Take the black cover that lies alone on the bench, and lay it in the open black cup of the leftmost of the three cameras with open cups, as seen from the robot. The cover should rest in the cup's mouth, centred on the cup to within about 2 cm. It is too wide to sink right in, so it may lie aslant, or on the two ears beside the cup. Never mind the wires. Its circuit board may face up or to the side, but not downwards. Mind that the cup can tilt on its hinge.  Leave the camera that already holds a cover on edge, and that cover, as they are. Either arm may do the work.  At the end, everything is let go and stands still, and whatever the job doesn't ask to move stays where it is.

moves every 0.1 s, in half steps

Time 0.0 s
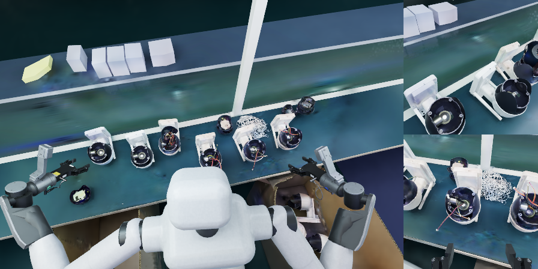C558 R604738364461556573589503546070e602730247 L366739365534560573592497460071e390718252

L497518497496496501500e503504497
L488566484482484505500e514514487
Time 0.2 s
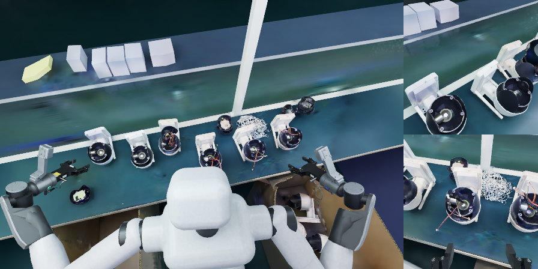C558 R604738364461556573589503546070e602730247 L365742364530562572593497463071e391719251

L482624463467470513500e526528476
L484658441457464519500e539538468
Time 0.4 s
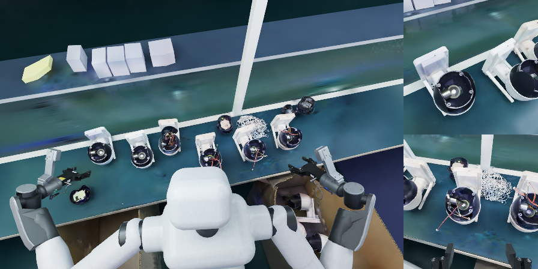C558 R604738364461556573589503546070e602730247 L361756359517573566597499476071e394722249

L488664421453462524500e546542465
L489644411454462528500e549542467
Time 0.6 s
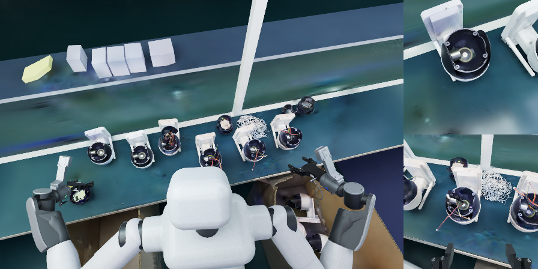C558 R604738364461556573589503546070e602730247 L358773350500585553599506491071e399726245

L496610413462466529500e548538470
L502570430474476526500e543530475
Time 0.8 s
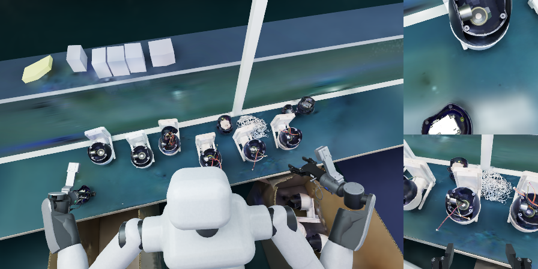C558 R604738364461556573589503546070e602730247 L357783342485590541599516501071e403730243

L507538454483486516500e527518485
L507514483494494505500e512508495
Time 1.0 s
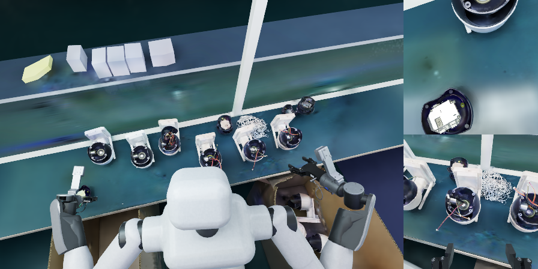C558 R604738364461556573589503546070e602730247 L358786338479591536598521504071e405731241

L504502499
hold
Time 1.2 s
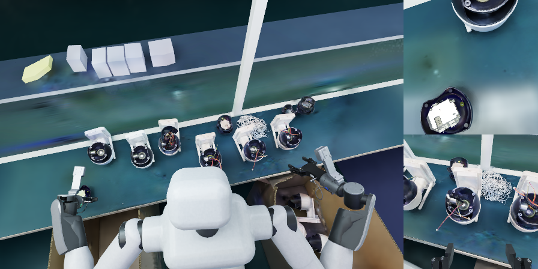C558 R604738364461556573589503546070e602730247 L358786338479591536598521504071e406731241

hold
hold
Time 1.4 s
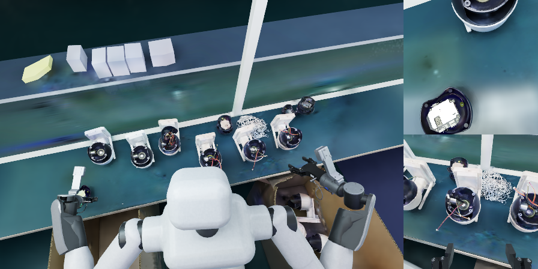C558 R604738364461556573589503546070e602730247 L358786338479591536598521504071e406731241

L499500512500502500460
L498500522500502500460
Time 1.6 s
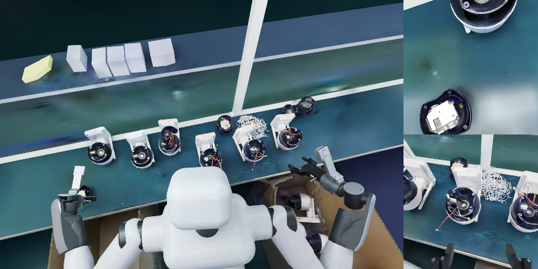C558 R604738364461556573589503546070e602730247 L358786338479591536598521504059e406731242

L494500527499502502463
L492504527499500502482
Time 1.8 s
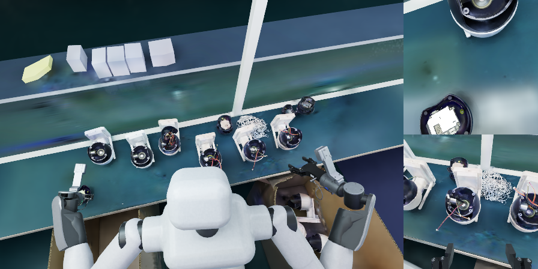C558 R604738364461556573589503546070e602730247 L357786342479591536598521503027e404732244

L493510525500500500493
L493512523
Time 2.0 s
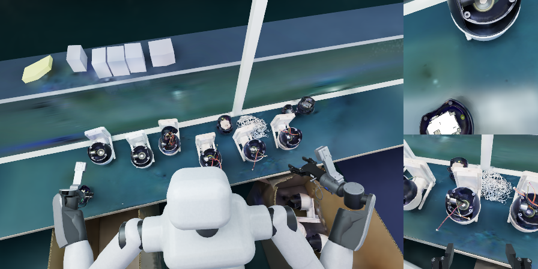C558 R604738364461556573589503546070e602730247 L357787344479591536598521503023e403733246

L492516519
L494520515
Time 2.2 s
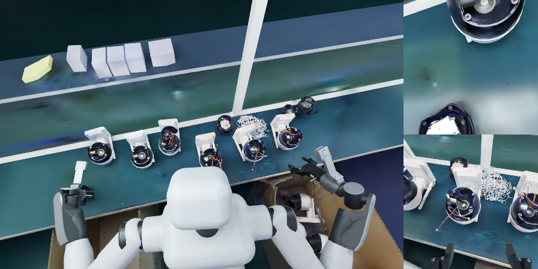C558 R604738364461556573589503546070e602730247 L356789346479591536598521503023e402733248

L493524508
L494526507
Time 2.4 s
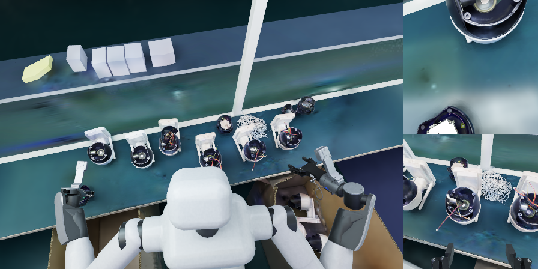C558 R604738364461556573589503546070e602730247 L356791347479591536598521503023e402734249

L495528503
L495528503
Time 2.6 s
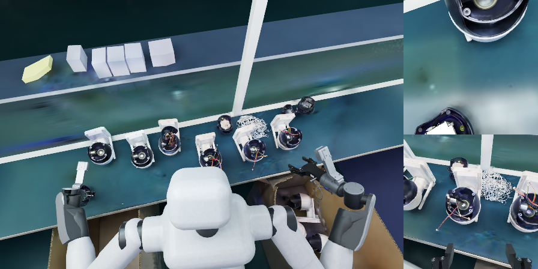C558 R604738364461556573589503546070e602730247 L355794347479591536598521503023e403735250

L493528502
L494528500
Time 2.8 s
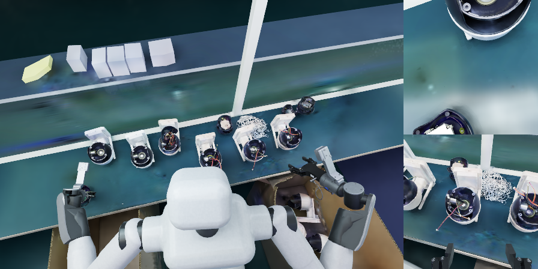C558 R604738364461556573589503546070e602730247 L355796347479591536598521503023e403736250

L496528501
L496528501
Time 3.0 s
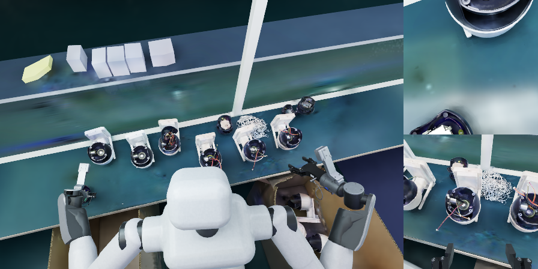C558 R604738364461556573589503546070e602730247 L354799348479591536598521503023e403737251

L496522501
L496518499
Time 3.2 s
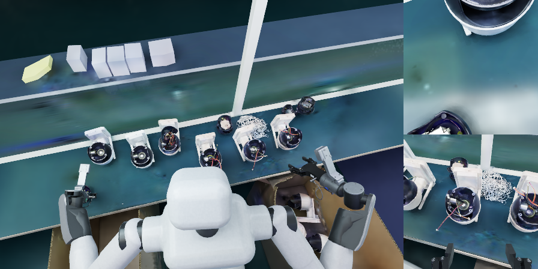C558 R604738364461556573589503546070e602730247 L354801348479591536598521503023e404738251

L498510499498500499478
L498504499498500499478
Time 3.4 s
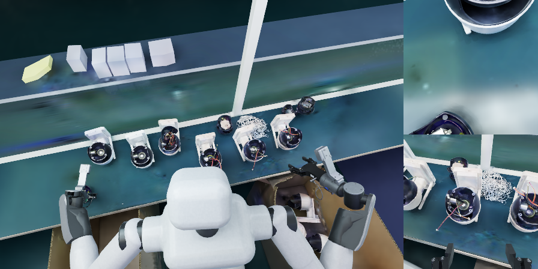C558 R604738364461556573589503546070e602730247 L354802348480591536598521503011e404738252

L498500499499500502488
L498500499499500502492
